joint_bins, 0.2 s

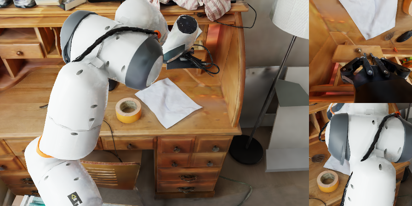R joints -46 24 26 -112 28 164 -58, 688 -256 225, 57 7 -82, -13 99 0, 16. Camera -277 -248 957, 68 6 -73, 9 -100 0

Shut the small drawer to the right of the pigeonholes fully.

142 140 118 149 118 123 141 51
